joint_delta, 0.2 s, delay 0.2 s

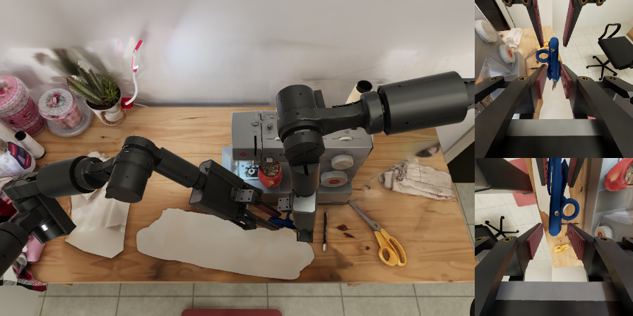R joints 28 62 -7 -100 116 86 12, 264 -186 263, -2 -18 -98, 99 -14 1, 44. L joints 28 83 -47 -102 -66 70 6, 279 -108 259, -14 -72 -68, -98 19 0, 25. Camera 24 -28 1050, 47 0 -88, 1 -100 0

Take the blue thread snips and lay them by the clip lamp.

R505496503500505506498511 L500500500500500500500475
